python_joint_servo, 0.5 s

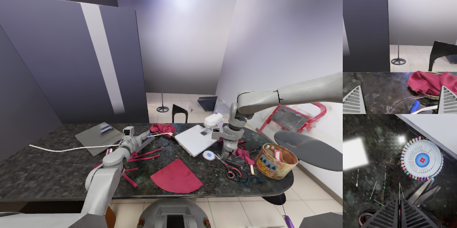R joints 43 -57 -135 -113 57 -58 31, 301 -291 56, 0 -1 -100, 93 -36 1, 2. L joints 90 0 -3 -131 0 38 -3, 457 243 137, 95 -1 -30, -1 -100 1, 119. Base. Camera -116 25 614, 86 0 -50, 0 -100 0
right.servo_j([0.757, -0.989, -2.352, -1.974, 0.995, -1.007, 0.534])
right.gripper.move(0.002)
left.servo_j([1.577, 0.001, -0.047, -2.288, -0.008, 0.665, -0.051])
left.gripper.move(0.119)
base.move(0.000, 0.000, 0.000)

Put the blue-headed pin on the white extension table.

right.servo_j([0.727, -0.752, -2.165, -1.821, 1.167, -1.118, 0.543])
right.gripper.move(0.000)
